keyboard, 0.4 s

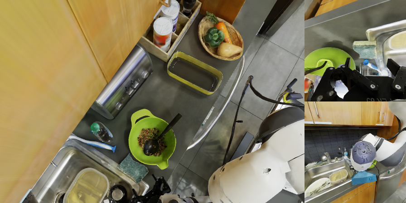R -31 1121 -40, -38 72 58, -81 4 -58, 87. Camera 1194, 0 97 24, 100 0 0

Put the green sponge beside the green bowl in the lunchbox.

> a12 f24 w19 i1 j1
